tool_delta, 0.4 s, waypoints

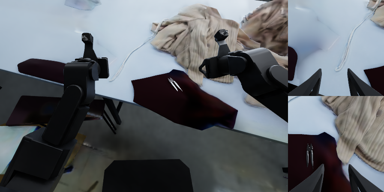R 242 365 347, -18 77 61, 95 -2 30, 44. L -172 372 365, -1 62 79, 100 0 1, 47. Base. Camera 507, 0 86 51, 100 0 0

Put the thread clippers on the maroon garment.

R501496500501500500502 L500500500500500500501 B500500500
